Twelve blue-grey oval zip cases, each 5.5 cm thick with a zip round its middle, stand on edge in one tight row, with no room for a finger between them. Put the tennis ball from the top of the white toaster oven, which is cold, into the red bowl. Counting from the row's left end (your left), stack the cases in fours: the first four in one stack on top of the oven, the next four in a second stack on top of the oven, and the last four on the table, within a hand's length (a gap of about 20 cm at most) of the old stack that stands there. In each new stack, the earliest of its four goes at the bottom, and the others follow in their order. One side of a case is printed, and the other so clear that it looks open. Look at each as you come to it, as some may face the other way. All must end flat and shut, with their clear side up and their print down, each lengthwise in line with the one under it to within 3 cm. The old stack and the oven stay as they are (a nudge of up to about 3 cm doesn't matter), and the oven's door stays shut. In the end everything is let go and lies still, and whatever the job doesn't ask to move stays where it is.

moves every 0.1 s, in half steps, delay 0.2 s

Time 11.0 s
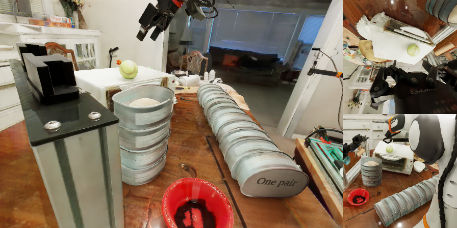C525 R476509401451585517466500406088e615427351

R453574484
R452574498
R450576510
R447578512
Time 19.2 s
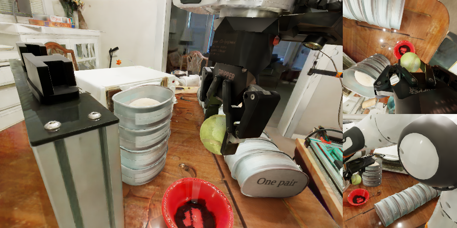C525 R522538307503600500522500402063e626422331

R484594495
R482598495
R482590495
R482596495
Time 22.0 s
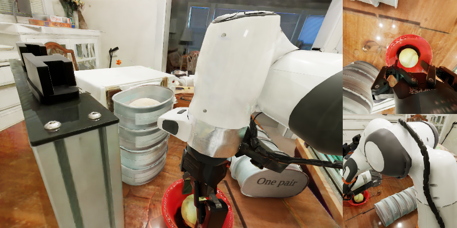C525 R517576306498600499521499402082e605433327

R526414505
R530460505
R532490505502498494500
R532502505502498494500
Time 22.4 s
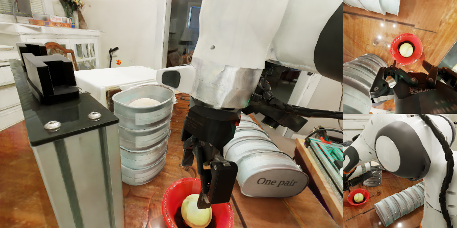C525 R516560306497600499521500402088e613428328

R528500503502498494500
R522496503
R514490501
R508488500
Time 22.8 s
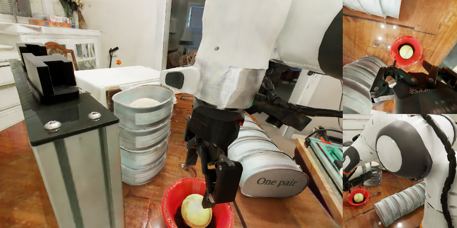C525 R518561306500600500521500402088e614427328

R506490502
R502494502
hold
hold
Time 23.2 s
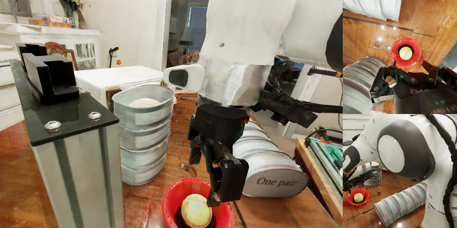C525 R520559306500600500521500402088e615427329

R498504500
R498504500
R496504500
R496504500
R496504500
R496504500
R496504500
R506498504500502500500e504498502
R529486519500504498500e528486509
R568468539500508494500e563470519
R616446561500514492500e609452530
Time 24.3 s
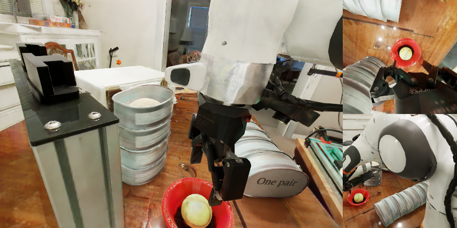C525 R520560306500600500521500402088e617426329

R661430577500518490500e656440540
R699424584500520488500e698440546
R727432583500522488500e726450545
R737448578498522490500e739468540
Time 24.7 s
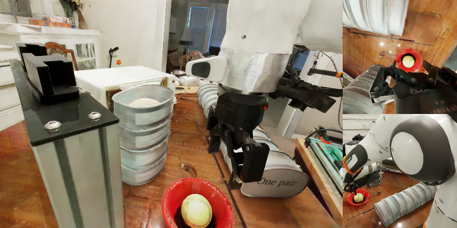C525 R536554316507600502515501401088e629421332

R732466566498522492500e735488534
R710484553498520494500e719506525
R675494537496518496500e685518518
R623498523496514500500e640520510
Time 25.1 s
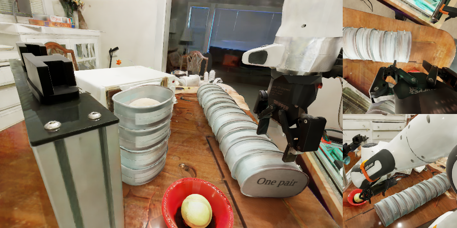C525 R568550327515599502506501400088e654417337

R572496511496512502500e594518506
R534494503496508502500
R514492499496506502500
R504492498496506502500
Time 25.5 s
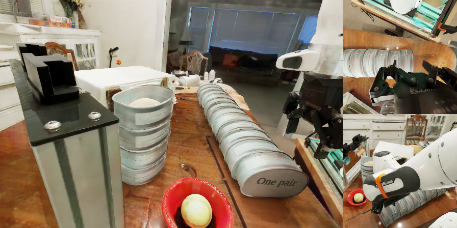C525 R583550330516599502503502400088e671419339

R502494498496506502500
R502494498496506500500
R502494498496504500500
R502496498
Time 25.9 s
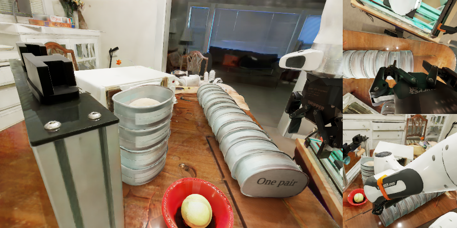C525 R583550330516599501501501400088e673419339

R500496498
hold
hold
hold
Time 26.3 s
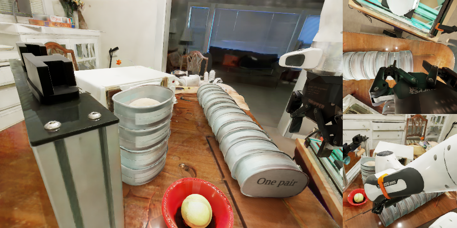C525 R583549330516599500499500400088e673419339

hold
hold
R522522503500496488500
R544544504501494476500
R546550504501494472500
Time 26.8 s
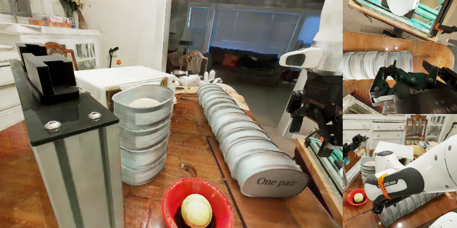C525 R584549330517599500500500400088e673419339

R552564504501494466500
R554570502500494462500
R546564502499494464500
R526574501501496474500
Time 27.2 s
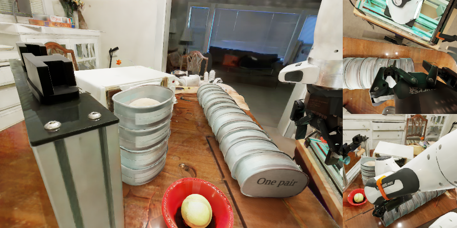C525 R593556330530595501503500400088e666418338

R504584500501498484500
R488578500500500492500
R482572499
R450552496500500512500
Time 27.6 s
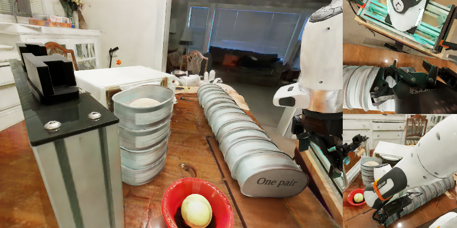C525 R599566331540592502505500400088e654417337

R418536495499500526500
R410524494499500530500
R402516496499500536500
R396514496498500540500
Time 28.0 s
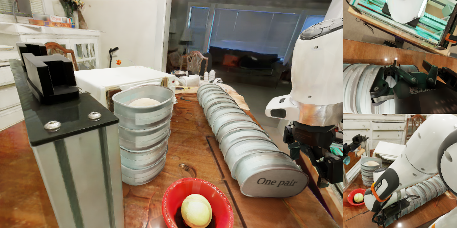C525 R592571330533594501505499400088e646417336

R406516498499500536500
R406518498501500536500
R404520498500500538500
R414520498501500534500
